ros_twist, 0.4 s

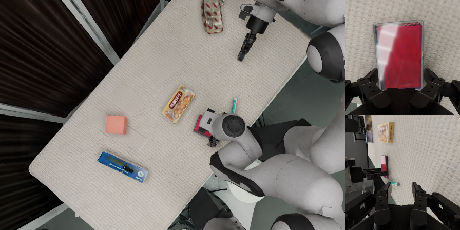R 422 -337 81, -26 81 -52, 16 -49 -85, 40. L 293 -52 15, 2 0 -100, 30 -96 0, 85. Camera 385 109 1190, 7 -7 -99, -74 -68 0

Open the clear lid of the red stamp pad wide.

right_twist: {linear: {x: -0.037, y: 0.127, z: -0.012}, angular: {x: 0.00, y: 0.00, z: 0.00}}
right_gripper: {position: 0.040}
left_twist: {linear: {x: 0.008, y: 0.056, z: 0.112}, angular: {x: 0.00, y: -0.01, z: 0.00}}
left_gripper: {position: 0.085}
